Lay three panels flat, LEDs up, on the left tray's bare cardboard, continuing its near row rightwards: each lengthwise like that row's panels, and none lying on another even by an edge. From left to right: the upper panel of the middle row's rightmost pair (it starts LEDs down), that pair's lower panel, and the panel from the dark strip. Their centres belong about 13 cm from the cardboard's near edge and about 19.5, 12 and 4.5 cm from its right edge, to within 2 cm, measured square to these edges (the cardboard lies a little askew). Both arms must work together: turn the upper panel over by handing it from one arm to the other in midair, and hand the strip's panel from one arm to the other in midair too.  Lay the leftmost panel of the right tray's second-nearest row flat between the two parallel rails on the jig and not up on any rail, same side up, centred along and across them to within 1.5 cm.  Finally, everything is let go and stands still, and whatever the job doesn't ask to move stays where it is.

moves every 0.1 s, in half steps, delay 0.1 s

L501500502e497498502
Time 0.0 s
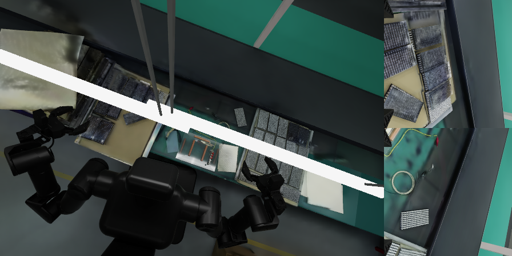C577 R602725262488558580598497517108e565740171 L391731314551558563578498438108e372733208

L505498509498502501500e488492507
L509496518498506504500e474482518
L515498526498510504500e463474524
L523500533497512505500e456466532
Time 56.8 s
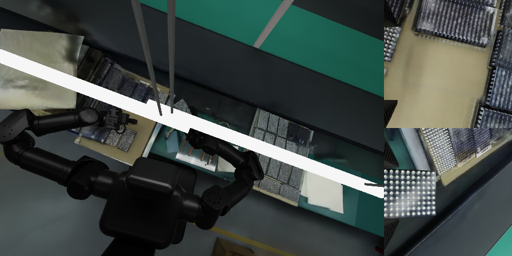C577 R515753328482566573579465551067e591719240 L431768319488598517599513495092e359682277

L581456597519476492500e560476577
L604456584517478486500e568488577
L621456570515478480500e576498575
L635458552512478476500e581510571
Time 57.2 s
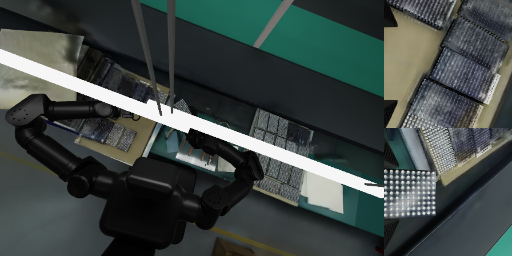C577 R515753328482566573579465551067e591719240 L451758336493596527599503513092e372679292

L644460535506478472500e585520563
L645464516499478470500e587528556
L638466501495478468500e584534546
L628470489491478469500e580540537
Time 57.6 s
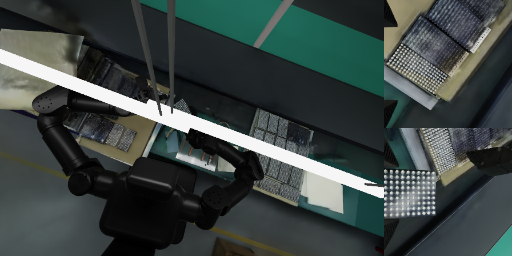C577 R515753328482566573579465551067e591719240 L484750340511595528593480531092e391684305

L616474480488480471500e575542528
L603476475486480473500e567540521
L583480473486482475500e557536514
L563484476485486481500e545530508
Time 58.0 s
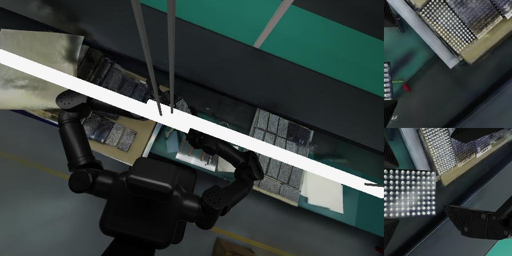C577 R515753328482566573579465551067e591719240 L502746336524595522584468544092e402690309

L545488483489490486500e532522505
L527492492494494492500e520512502
L510498497e508506501
hold
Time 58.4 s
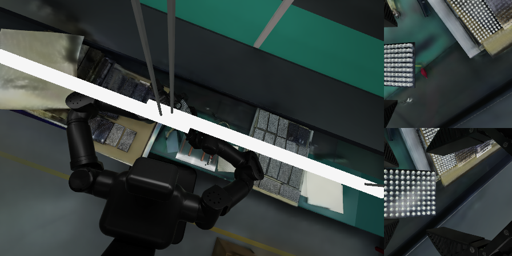C577 R515753328482566573579465551067e591719240 L508744333529594518580466549092e408694310

hold
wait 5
L502508503
L504516505
L505522503500500500493
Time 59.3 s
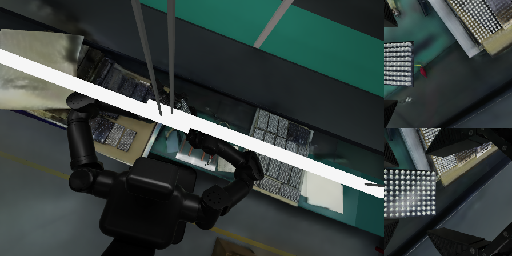C577 R515753328482566573579465551067e591719240 L508745334529594519579466550092e408694310

L507522502500500500493
L507522502500502500491
L508522504500502500494
Re507490502 L505518503498500501495
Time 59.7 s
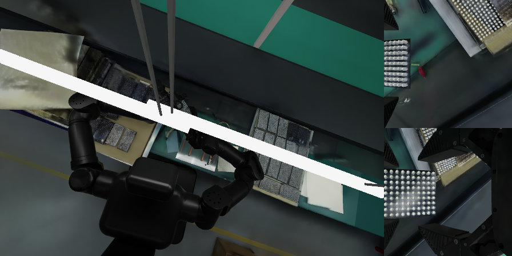C577 R515753328482566573579465551067e591719240 L510749335529594519579465550083e409696309

Re507488502 L503514500
L502508499500500500470
L502504499500502500471
L500502500500502500478
